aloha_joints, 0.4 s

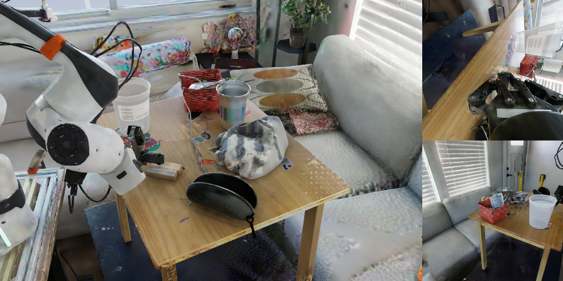R joints -5 -24 -27 -156 46 120 -36, 376 -35 47, 30 70 -65, 25 60 76, 28. Camera 417 -823 647, 13 80 -58, 99 -16 0
[-0.089, -0.414, -0.474, -2.731, 0.801, 2.086, -0.620, 0.32]

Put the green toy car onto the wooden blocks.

[-0.079, -0.397, -0.479, -2.763, 0.848, 2.128, -0.656, 0.09]
